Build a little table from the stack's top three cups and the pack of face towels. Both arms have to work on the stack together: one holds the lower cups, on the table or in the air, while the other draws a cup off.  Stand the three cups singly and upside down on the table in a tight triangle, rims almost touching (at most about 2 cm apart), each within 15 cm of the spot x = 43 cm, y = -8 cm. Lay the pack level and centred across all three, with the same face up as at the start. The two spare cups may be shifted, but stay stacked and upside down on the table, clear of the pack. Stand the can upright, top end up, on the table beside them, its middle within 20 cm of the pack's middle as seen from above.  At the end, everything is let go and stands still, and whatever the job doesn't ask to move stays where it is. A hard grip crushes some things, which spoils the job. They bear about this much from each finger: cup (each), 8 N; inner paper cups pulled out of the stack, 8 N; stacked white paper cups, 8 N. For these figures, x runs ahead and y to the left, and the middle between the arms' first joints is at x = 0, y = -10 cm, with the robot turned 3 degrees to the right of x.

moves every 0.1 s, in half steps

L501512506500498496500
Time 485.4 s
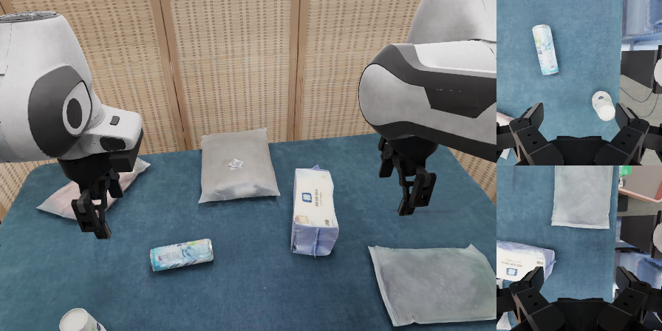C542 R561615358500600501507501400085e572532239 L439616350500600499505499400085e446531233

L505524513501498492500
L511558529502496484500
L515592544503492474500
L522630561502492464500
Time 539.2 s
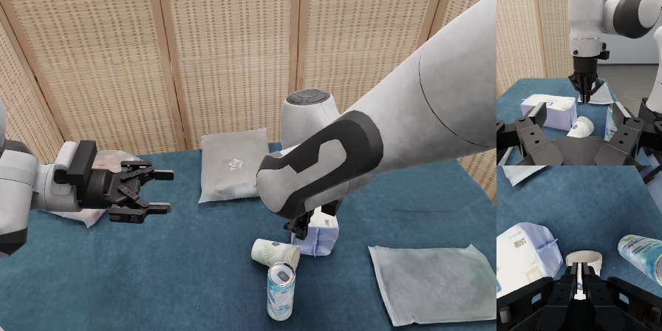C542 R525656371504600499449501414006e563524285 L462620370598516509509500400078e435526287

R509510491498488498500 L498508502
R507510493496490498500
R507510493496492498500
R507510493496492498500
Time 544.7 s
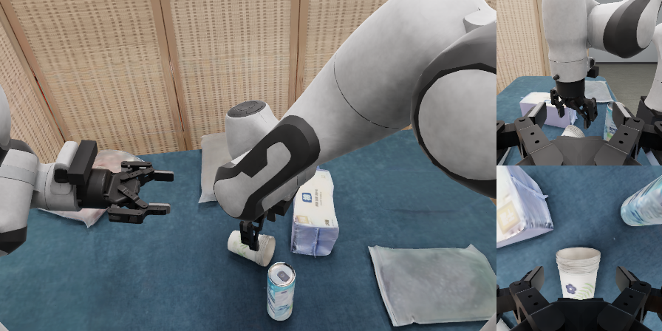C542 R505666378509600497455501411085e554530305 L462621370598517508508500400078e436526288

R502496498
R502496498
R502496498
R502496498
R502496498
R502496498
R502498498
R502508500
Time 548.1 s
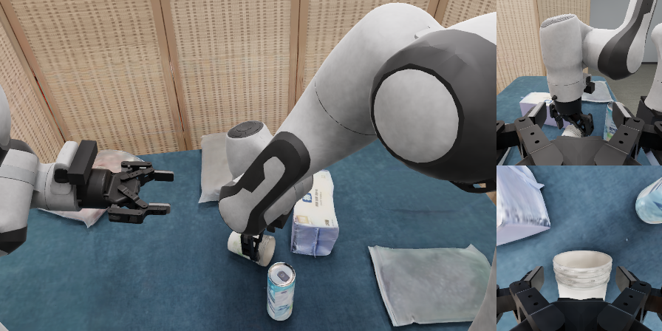C542 R505678380510599496455501411085e550535314 L462621370598517508508500400078e436526288

R504494496
R505496494
R505498494
R505500492
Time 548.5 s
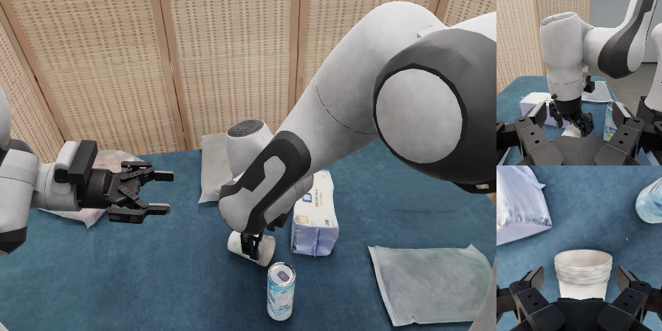C542 R505678380510599496455501411085e550535314 L462621370598517508508500400078e436526288

R505500492
R505500494
hold
hold
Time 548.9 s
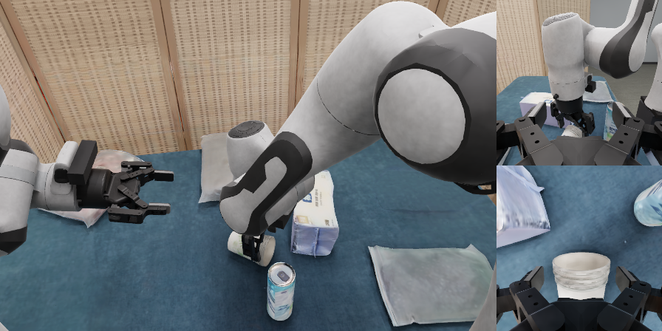C542 R506678379510599496455501411085e551535313 L462621370598517508508500400078e436526288

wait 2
R500508500
R500516500
R500522498
R500530500
R500536502
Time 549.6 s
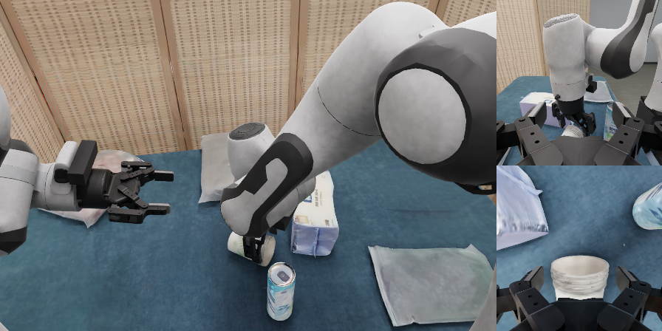C542 R507678378511599495455501411085e551535313 L462621370598517508508500400078e436526288

R497540506
R493546507
R491550509
R489554509
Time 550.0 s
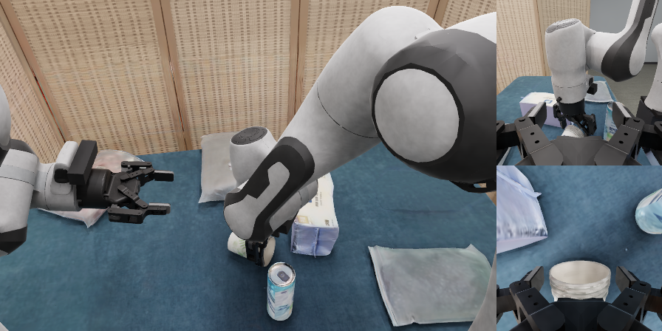C542 R508681377511599495455501410085e550536314 L462621370598517508508500400078e436526288

R489554509
R489552509
R489550511
R487542511
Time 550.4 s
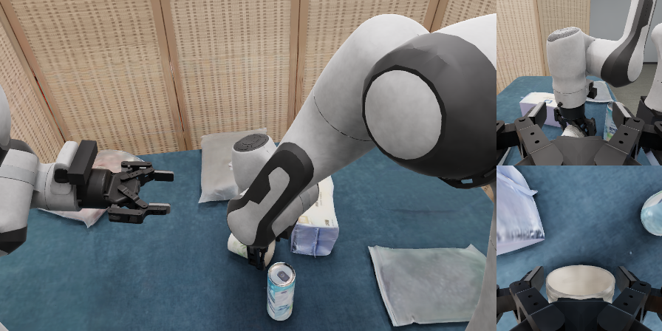C542 R509685377511599495455500410085e549537317 L462621370598517508508500400078e436526288

R487534511
R485528510
R485526512
R485524512
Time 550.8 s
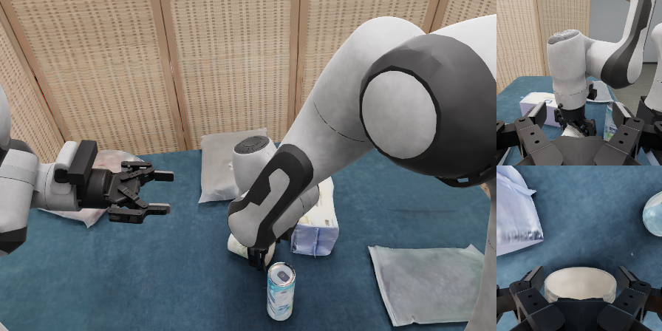C542 R509686377511599495455500411085e549538318 L462621370598517508508500400078e436526288

R485524512
R485524510
R489518509
R491512509
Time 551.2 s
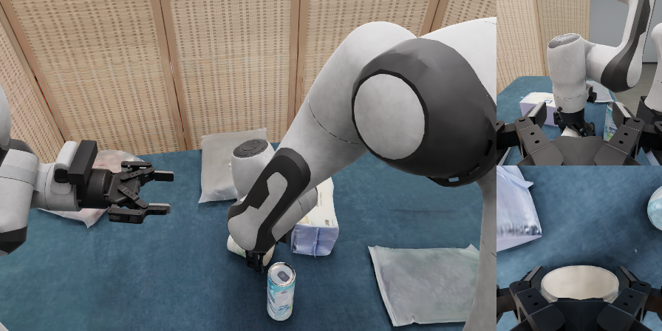C542 R508688378510599496455501411085e548539319 L462621370598518508508500400078e436526288

R493508505
R496508502
R496508500
R498508498
R498508498
R498508498
R498508496
R498508496
R498508496
R498508496
R498508496
R496496498
R494484497
R494470497
